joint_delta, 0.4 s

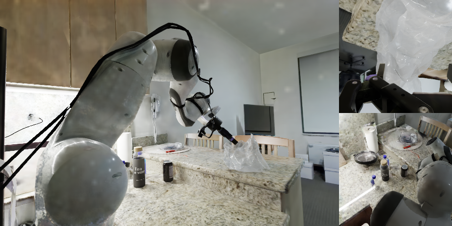R joints -7 28 26 -90 -63 117 102, 752 44 424, 41 -57 -71, 81 58 0, 88. Camera -89 -318 567, 71 70 3, 70 -71 -4

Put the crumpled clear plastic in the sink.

R496510493501490512504500
